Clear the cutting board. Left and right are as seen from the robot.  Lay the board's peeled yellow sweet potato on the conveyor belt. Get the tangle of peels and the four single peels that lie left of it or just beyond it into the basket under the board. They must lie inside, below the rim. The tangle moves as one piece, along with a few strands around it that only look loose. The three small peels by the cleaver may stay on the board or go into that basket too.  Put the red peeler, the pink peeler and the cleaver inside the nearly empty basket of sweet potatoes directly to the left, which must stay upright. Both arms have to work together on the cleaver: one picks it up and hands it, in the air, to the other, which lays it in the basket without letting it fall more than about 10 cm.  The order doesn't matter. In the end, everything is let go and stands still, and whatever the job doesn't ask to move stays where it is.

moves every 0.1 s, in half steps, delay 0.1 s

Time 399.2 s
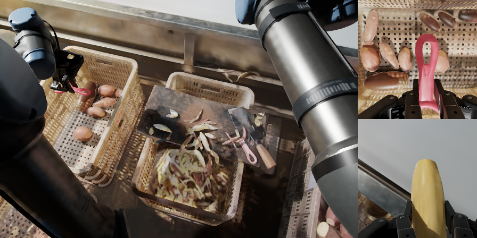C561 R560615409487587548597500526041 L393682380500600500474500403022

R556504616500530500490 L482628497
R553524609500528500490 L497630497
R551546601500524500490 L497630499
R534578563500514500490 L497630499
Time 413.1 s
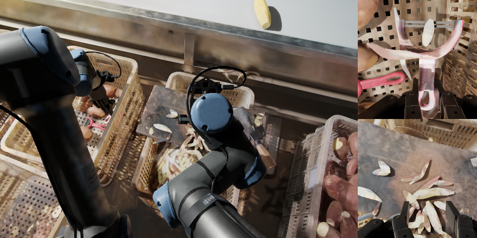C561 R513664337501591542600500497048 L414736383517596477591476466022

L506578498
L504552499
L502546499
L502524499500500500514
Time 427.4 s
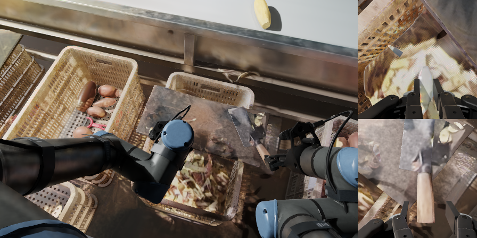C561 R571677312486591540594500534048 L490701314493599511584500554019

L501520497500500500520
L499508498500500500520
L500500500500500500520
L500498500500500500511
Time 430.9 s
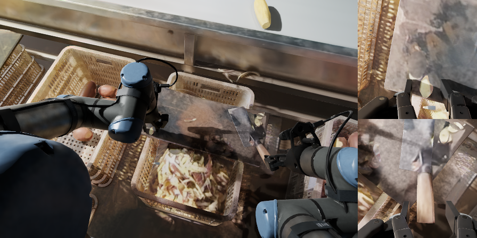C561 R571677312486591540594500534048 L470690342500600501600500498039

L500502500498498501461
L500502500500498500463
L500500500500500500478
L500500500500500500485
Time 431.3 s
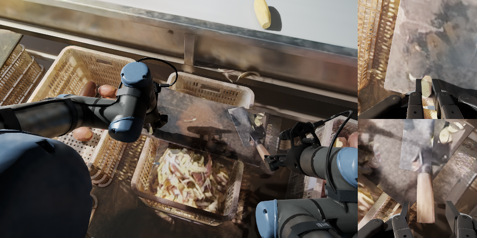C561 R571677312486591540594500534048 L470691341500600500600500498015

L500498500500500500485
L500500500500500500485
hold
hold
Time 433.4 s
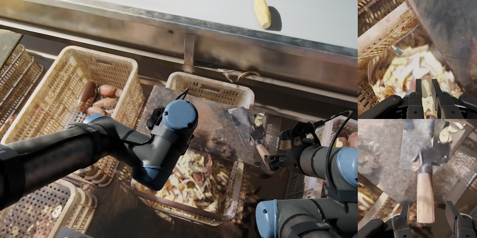C561 R571677312486591540594500534048 L492687316491599511576500565015

L505602477
L497578491
L497556492
L499524496500500500524
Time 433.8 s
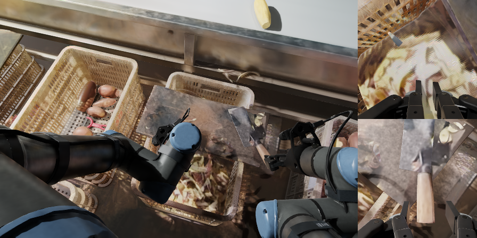C561 R571677312486591540594500534048 L493703313491599510574500567015

L499512496500500500524
L499500496500500500524
L499500498500500500514
hold
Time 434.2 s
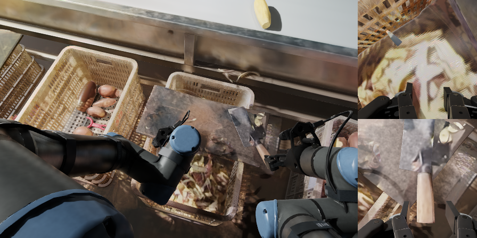C561 R571677312486591540594500534048 L493705312491599510574500567038

hold
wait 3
L501478502
L501458502
L502418506
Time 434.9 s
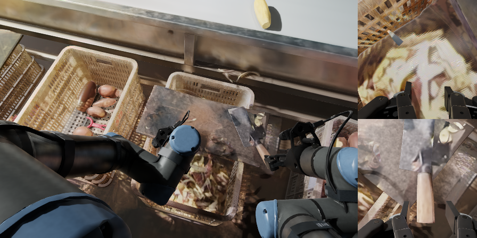C561 R571677312486591540594500534048 L493703312491599510574500567039

L503398508
L509392528499488498500
L517406545499478496500
L525440570498454494500
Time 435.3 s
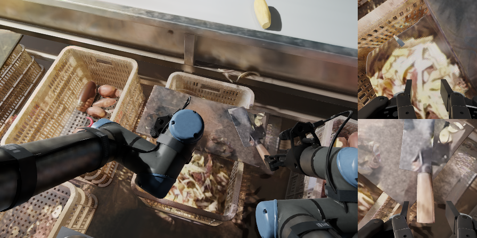C561 R571677312486591540594500534048 L494686315491599510572500570039

L530464578497440492500
L533490592497426491500
L534498596497428491500
L535502598497428491500
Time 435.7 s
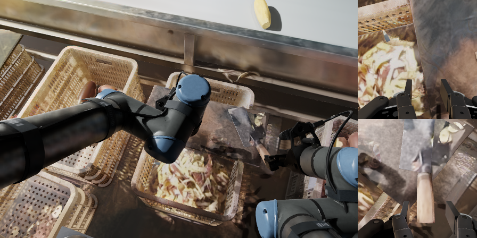C561 R571677312486591540594500534048 L500680329493600505541498591039

L537502597497428491500
L534500590497434491500
L530502585497440491500
L520502559496458495500
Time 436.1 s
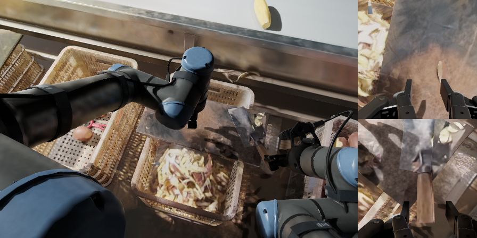C561 R571677312486591540594500534048 L506679346498600502499498600039

L514502542497470497500
L506502517497488499500
L501502508
hold
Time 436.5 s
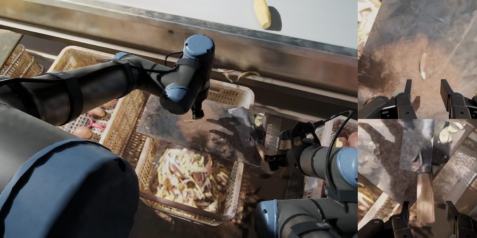C561 R571677312486591540594500534048 L509679353500600500482500598039

hold
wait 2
R499518503 L498522501
R499534503500502500500 L498542501
R495554510 L496556501
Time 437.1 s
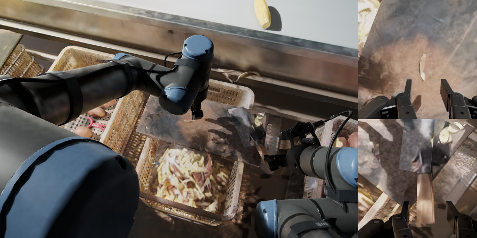C561 R571678312486591540594500534048 L509681353500600500482500598039

R495558516 L496554499
R494550519 L496540499
R494536515 L499530498
R495522510 L500514500
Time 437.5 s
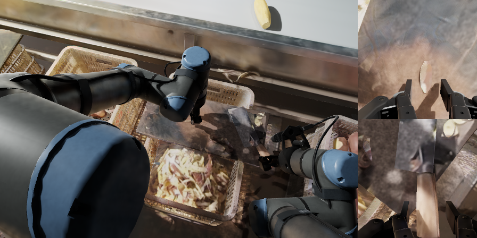C561 R570687315486591540594500534048 L508689353500600500482500598039

R497520509 L500508500
R500510506
R501504502
R500500500500500500460 L499502498500498500461
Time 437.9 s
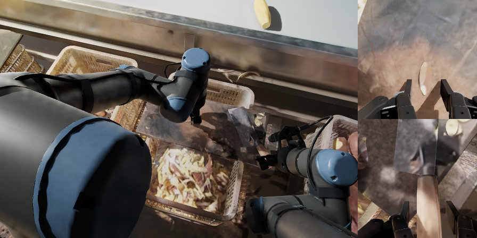C561 R570691316486591540594500534048 L508690353500600500482500598039

R500500500500500500460 L499502498500498500461
R500500500500500500460 L499502498500500500463
R500500500500500500471 L500500500500500500478
R500500500500500500471 L500500500500500500485
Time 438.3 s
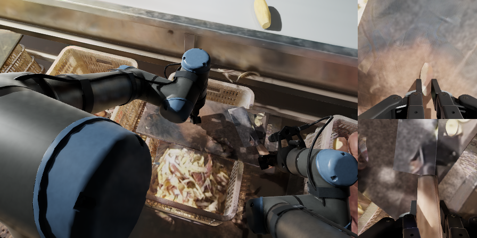C561 R570691316486591540594500534029 L508691353500600500482500598014

R500500500500500500471 L500500500500500500485
L500500500500500500485
hold
hold
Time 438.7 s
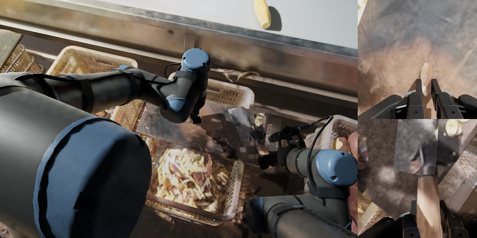C561 R570691316486591540594500534029 L508691353500600500482500598014

hold
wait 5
L499484498501512502490
L499466496501524504490
L492454471502544506490
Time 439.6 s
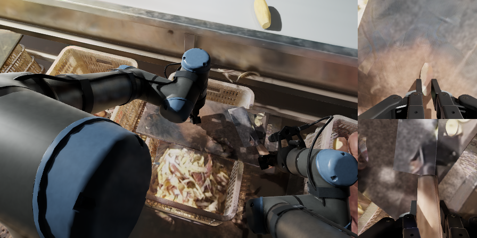C561 R570691316486591540594500534029 L508690353499600500485500599014

L487454449504556507490
L477472413505566509490
L473484399505570509490
L468494386503570509490
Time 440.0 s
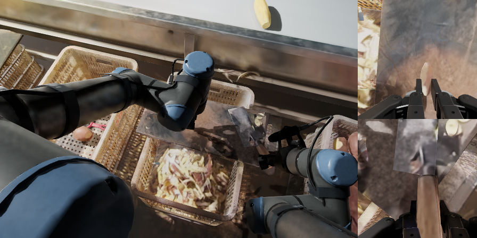C561 R570691316486591540594500534030 L505683342495600503520498598014

L469494388503570509490
L470500392503570509490
L472506398505572509490
L480542420504550507490
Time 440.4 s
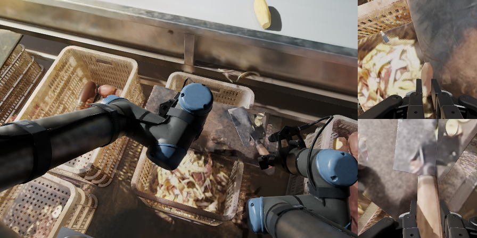C561 R570691316486591540594500534030 L499683322491599507560499580014

L484574438503530503490
L491598467501508502490
L493598479
L499576492
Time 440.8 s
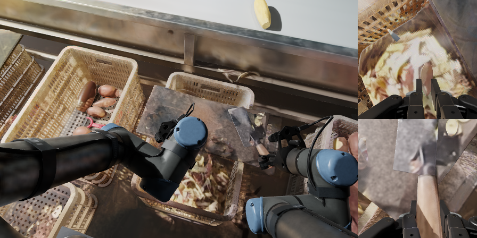C561 R570691316486591540594500534030 L497696312491599511574499568014

L497552492
L499522498500500500525
L499508498500500500525
L500500500500500500525
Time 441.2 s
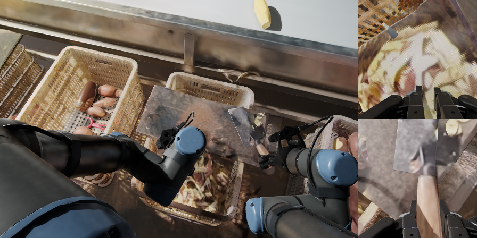C561 R570691316486591540594500534030 L496705311491599511574500568019

L500498500500500500515
hold
hold
hold
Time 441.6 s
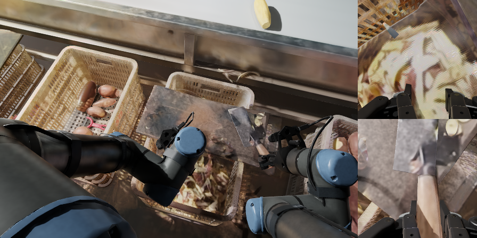C561 R570691316486591540594500534030 L496705311491599510574500568039

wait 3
R500480500 L500480500
R500462500 L500458500
R495434504 L501420502
R491424505 L501400502
R472420511 L502380512500500500505
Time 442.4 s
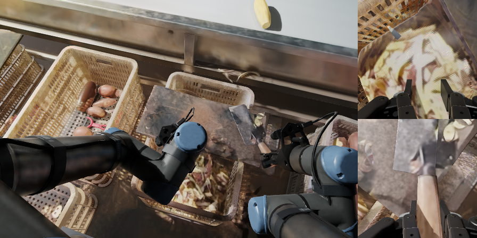C561 R569684316486591539594500534030 L496696311491599510574500568039

R456426515503498501490 L502378518500500500505
R420440527503494501490 L503380539489506493507
R399450532500490500490 L503386547480510484500
R378462539500488500490 L504396568468514475500
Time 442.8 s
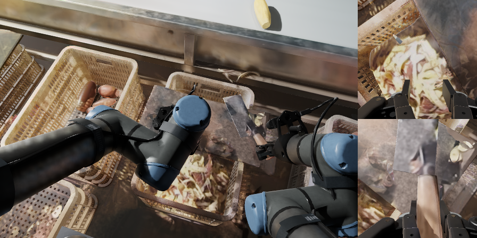C561 R560672319485591540593500536030 L497674315493600507575501566045

R375466537500488500490 L504404575464514474500
R372468539503490501490 L504412589461514473500
R372468539500490500490 L504418589461514473500
R378470539500490500490 L506422593461516471506
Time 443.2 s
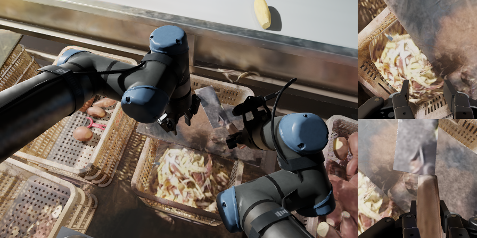C561 R537665325482591538591500542030 L498656329509598485581502559047

R386472536500490500490 L508422592461516471506
R405478530500492500490 L523456568465514476506
R418480525500494500490 L537488540470512480500
R444486516 L538520506484508489500
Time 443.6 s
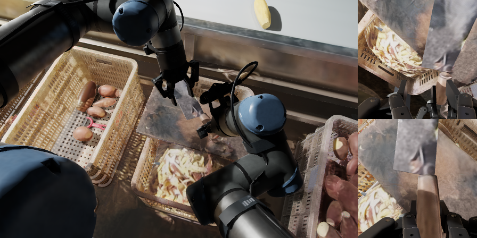C561 R518661331480591537588500547030 L500645344522590462586500551053

R458490512500496500490 L530524494494504494500
R481496506 L513520489
R491496505 L506508494
hold
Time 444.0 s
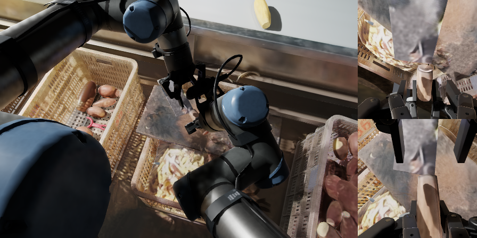C561 R511659333479591537587500549030 L505648344525587457587499549053

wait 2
L505520490
L511536482
L513550477
L515550476
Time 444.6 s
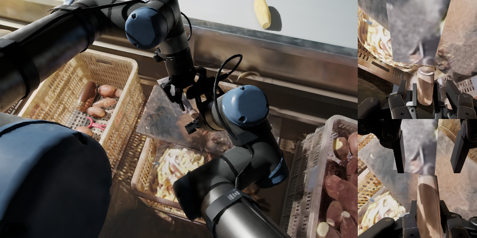C561 R511659333479591537587500549030 L506651342525587457587499549053

L512542479
L509534482
L504518492498500501460
L503510497498500501460
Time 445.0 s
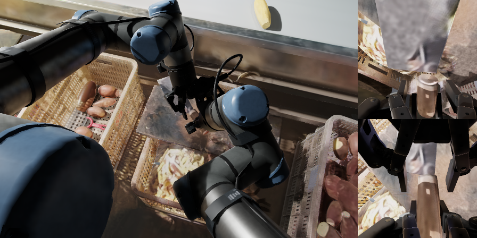C561 R511659333479591537587500549030 L508658338525587457587499549052

L502502499498500501460
L500502500500500500464
L500502500500500500472
L500502500500500500472
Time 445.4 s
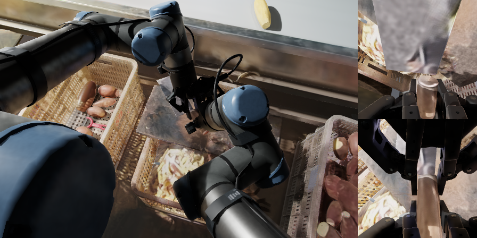C561 R511659333479591537587500549030 L508658338525587456587500549028

L500502500500500500472
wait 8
R500500500500500500528
R500500500500500500528
R500500500500500500528
